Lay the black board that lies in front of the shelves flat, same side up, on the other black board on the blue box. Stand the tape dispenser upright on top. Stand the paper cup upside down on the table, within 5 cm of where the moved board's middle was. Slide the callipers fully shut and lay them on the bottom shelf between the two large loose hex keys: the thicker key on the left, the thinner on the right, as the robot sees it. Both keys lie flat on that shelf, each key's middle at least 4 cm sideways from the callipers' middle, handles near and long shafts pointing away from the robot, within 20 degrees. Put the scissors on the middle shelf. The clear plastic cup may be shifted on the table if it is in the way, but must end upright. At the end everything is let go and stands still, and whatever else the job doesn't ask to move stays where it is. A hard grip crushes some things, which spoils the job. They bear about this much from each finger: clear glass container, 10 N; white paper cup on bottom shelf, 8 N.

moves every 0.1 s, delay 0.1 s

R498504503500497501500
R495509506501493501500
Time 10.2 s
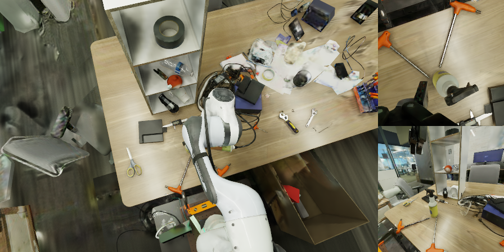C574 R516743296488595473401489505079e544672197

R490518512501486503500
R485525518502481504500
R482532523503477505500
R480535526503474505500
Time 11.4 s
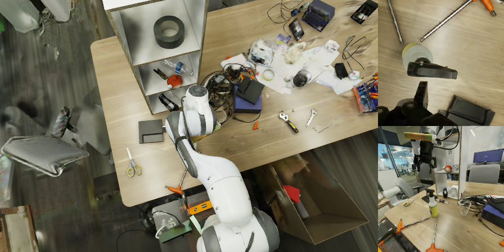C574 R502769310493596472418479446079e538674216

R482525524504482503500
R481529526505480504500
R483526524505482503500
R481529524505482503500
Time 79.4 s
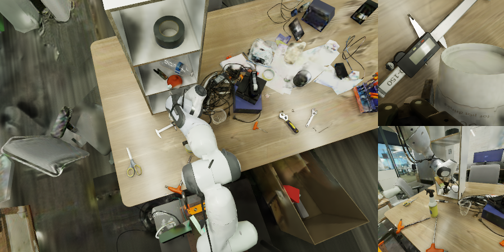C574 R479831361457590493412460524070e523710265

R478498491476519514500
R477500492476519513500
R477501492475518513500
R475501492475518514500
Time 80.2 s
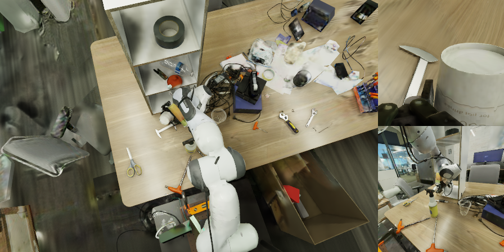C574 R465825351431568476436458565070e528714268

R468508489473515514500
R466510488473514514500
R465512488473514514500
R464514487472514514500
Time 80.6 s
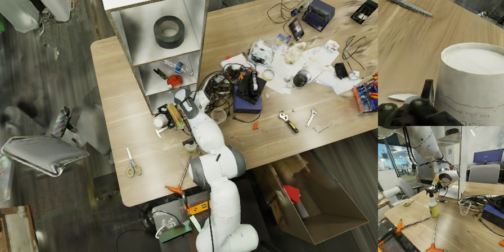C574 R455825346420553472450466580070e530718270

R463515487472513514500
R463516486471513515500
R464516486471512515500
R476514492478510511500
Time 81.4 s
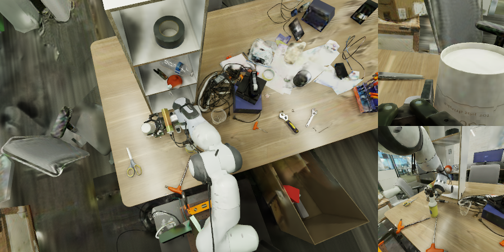C574 R435829336406522473470490595070e530729275

R493520501488505504500
R497521504491504503500
R499520506492504503500
R499518507493503502500
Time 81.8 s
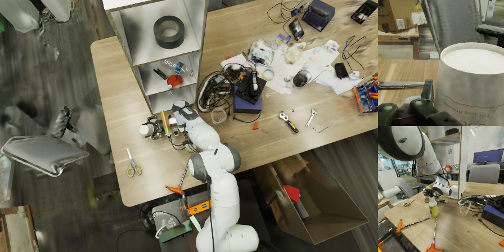C574 R432832333405518473472495596070e529732276

R499518507493503502500
R500518508494503502500
R500520507494503502500
R500519507494503502500
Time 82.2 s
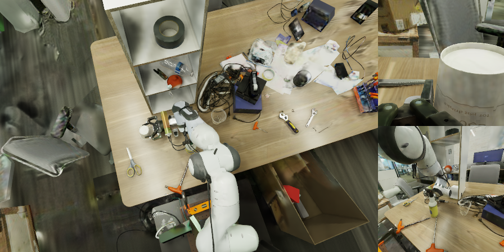C574 R432834333405518474473496596070e529734276

R500517507494503502500
R500514506494502502500
R500512506495502502500
R500512506495502502500
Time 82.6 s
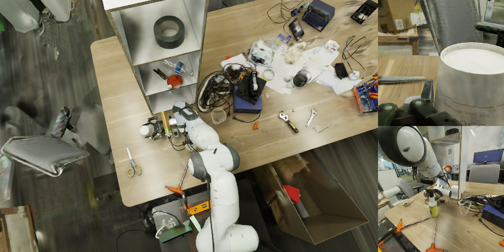C574 R432836334405517474473496596070e529736277

R501512505494502501500
R501511504494502501500
R501508503496501501500
R501504503
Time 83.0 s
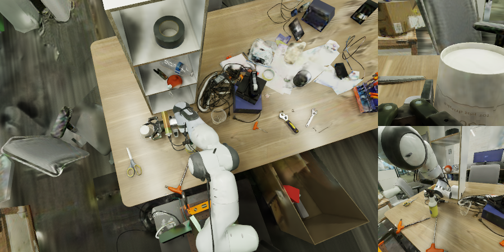C574 R432838334404515475474499597070e529738277

R500501502
hold
R499498499
R499499498
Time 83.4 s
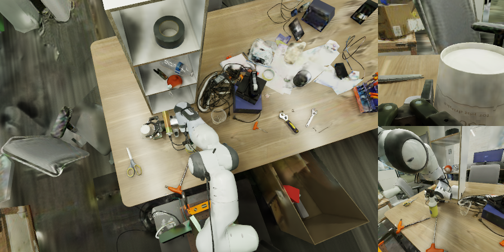C574 R432839336404514475475500597070e529741278

R499499498
R500499498
hold
R502499499
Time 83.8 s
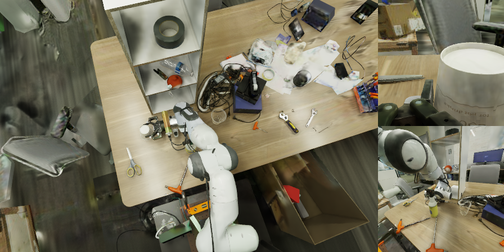C574 R432839335404514475474500597070e528741278

R502499499
R501498499
R501498499
R501499498
R501500498
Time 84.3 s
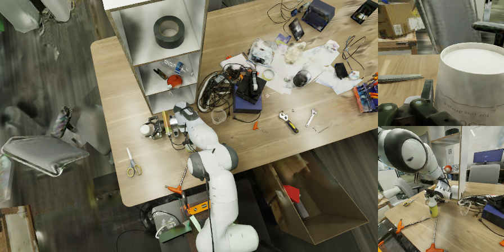C574 R432839336404514475474500597070e528740278

R501500498
hold
hold
hold
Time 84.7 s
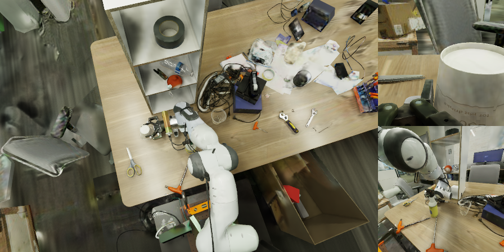C574 R432839335404514474474500597070e528740278

hold
hold
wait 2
R500501500500501500510
R500501500500501500510
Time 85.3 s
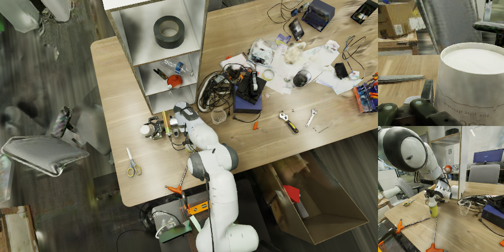C574 R432839335404514474474500597071e529740277

R500501500500501500508
hold
hold
hold
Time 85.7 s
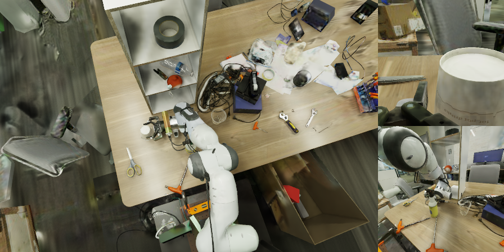C574 R432839335404514475475501597080e529740277

hold
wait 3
R507495502
R515491505
R526485507
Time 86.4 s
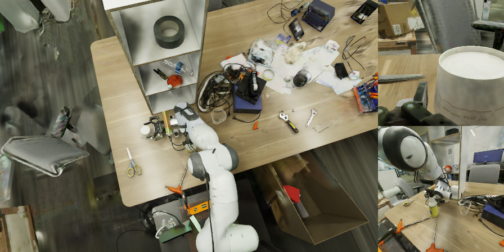C574 R433839335404515476475501597080e529739277

R535480508
R529467511
R520455512500496500500
R509455508506492498476
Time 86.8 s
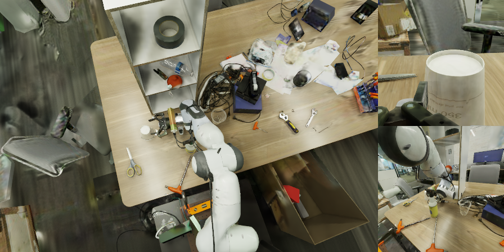C574 R441833341403514479479499598080e533735277

R503461503512488496476
R504475496517485495479
R507488492520484495488
R510498490522483495500
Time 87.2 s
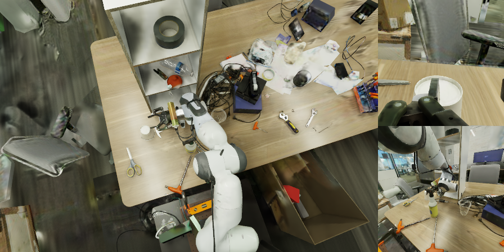C574 R443821344405520475472487595058e534728275

R511503491522483496500
R512504491523483496500
R512503493523483495500
R512503494523484495500
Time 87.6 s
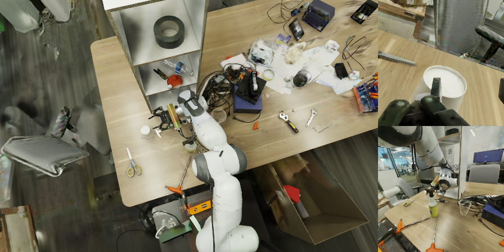C574 R446821342410530468459467585056e533724274

R512502495524484494500
R512503495524485494500
R512504494524485493500
R512504493524485493500
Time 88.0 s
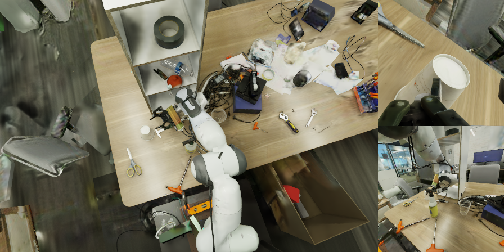C574 R449820342416541465447450568056e532720272

R513504492525485493500
R514504492525485493500
R515503492525485493500
R515503492524485493500
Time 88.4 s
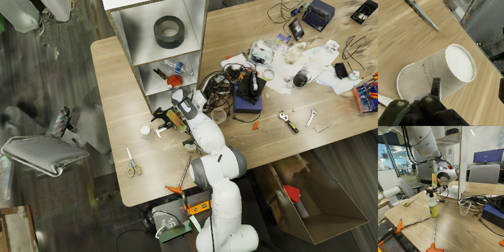C574 R452821341422554467437438547056e530714269

R515502493524485493500
R515502493524484494500
R515502494524484494500
R515503494524484494500
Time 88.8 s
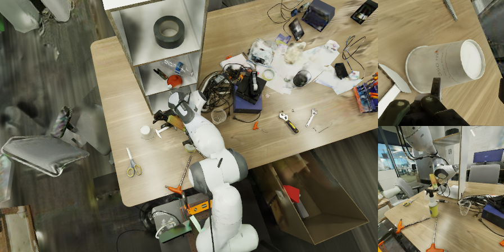C574 R456821340429564472430432522056e529708264

R515503495523483494500
R515503496523482494500
R515502497522482494500
R515502498522481495500
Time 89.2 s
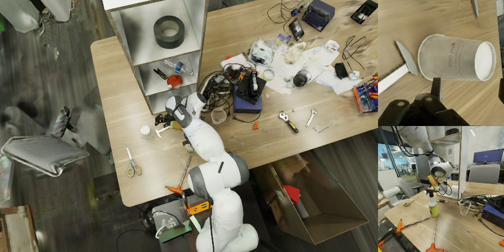C574 R460821340435573478426433495056e529703261

R515502499522480495500
R514503500521480495500
R513503501520479495500
R512503502520479495500
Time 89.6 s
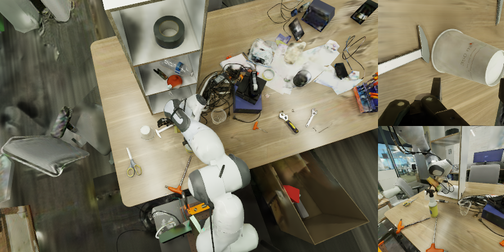C574 R464822340441579484428439467056e529700258

R512503503519478495500
R511504504519477496500
R511504505518477496500
R511504506518476496500
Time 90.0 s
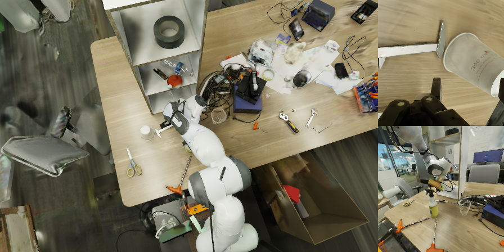C574 R468823341447584488435450443056e529698256

R510504507517476496500
R510504508516475496500
R510504509515475495500
R511505510514475495500
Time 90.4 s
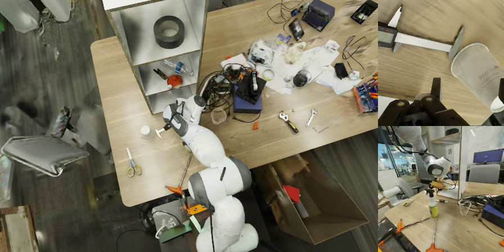C574 R471825342452587491449464422056e529697256

R511505512514475496500
R511506514513474496500
R511507516513474495500
R510507518512473495500
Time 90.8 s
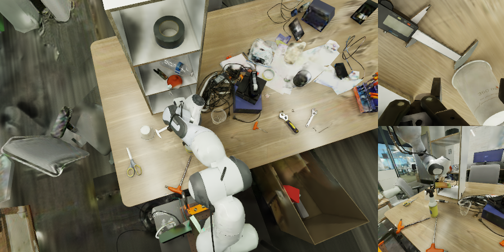C574 R475826343458590491469477408056e529697256

R508508520511473495500
R507510522510473495500
R507513523509473495500
R508514523508473494500
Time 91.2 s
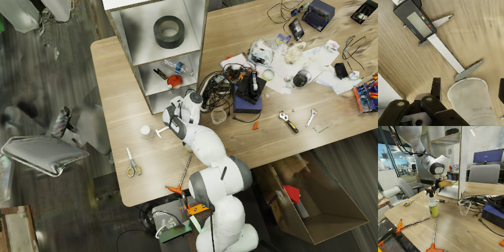C574 R479826345465593492493489401056e529698256

R509515523507473494500
R509514523505473493500
R508513522504475493500
R506512520503480494500
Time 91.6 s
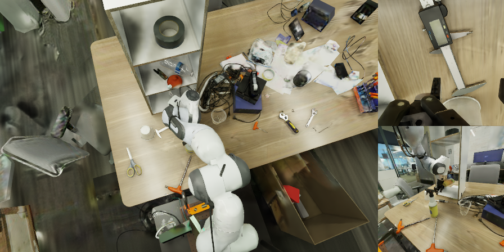C574 R482829349473596493518497402056e529701259

R505511518502482495500
R505511516502483495500
R505510516502483494500
R504509515501487495500
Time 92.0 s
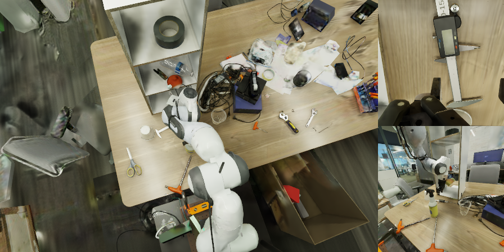C574 R484831352478597493534501406056e528703261

R503508514500488495500
R503508513500489495500
R502508512500491496500
R501507510499494497500
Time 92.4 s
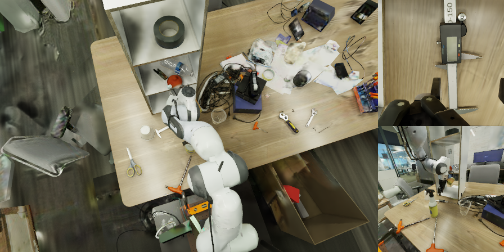C574 R485831353481598493543502410056e528705262

R501507509499495497500
R501506509499496497500
R501505509499497497500
R500505508499497497500
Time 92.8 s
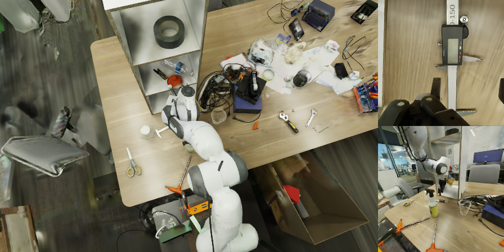C574 R485832354482598493545501411056e528705262

R499504509
R498501510
R498499508
R499497506
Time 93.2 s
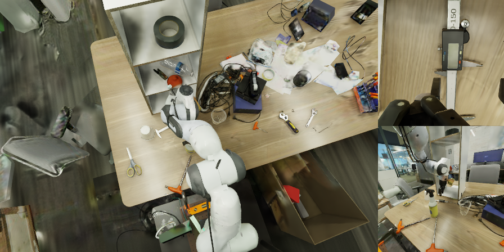C574 R485834355485598491548499412056e527707264

R500497502
R500498500
R500499498
R500499498
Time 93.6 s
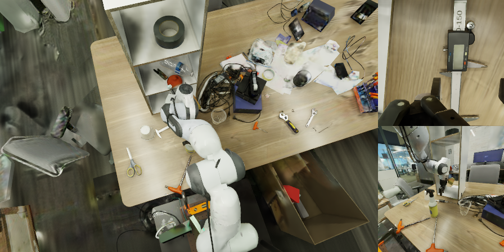C574 R485833356485598491548500412056e527708264

R501499498
R501499498
R501499498
R501499498
R501499498
R501499498
R501499498
R501499498
R501499498
R500499498
R500499498
R500498499
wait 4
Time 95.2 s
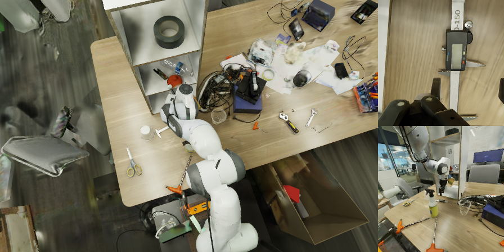C574 R485833356485598491547500412056e527708264

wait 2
R501510502499500502500
R502519503499500503500
R504533504498500505500
R503545507497500507500
R501550510498499507500
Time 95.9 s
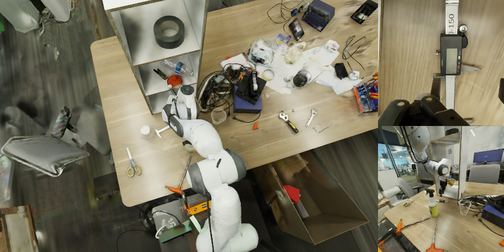C574 R487837354484598489547498412056e528709265

R497550513499499508500
R493544515500499507500
R490538515501499506500
R489531515502499505500
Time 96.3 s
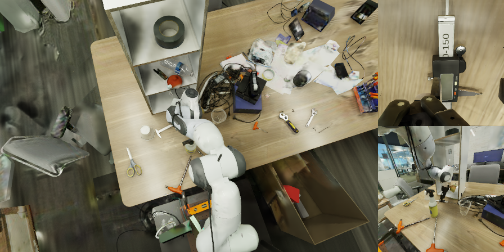C574 R490849353482597486547496412056e529716270

R489526514502499505500
R490519513502499505500
R491513513502499504500
R492510512502500504500
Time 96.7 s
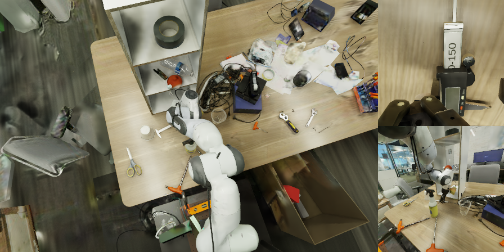C574 R489854354481597486547496412056e529720272

R493510511502499504500
R493510511502499504500
R493510511502499504500
R494510509501500503460
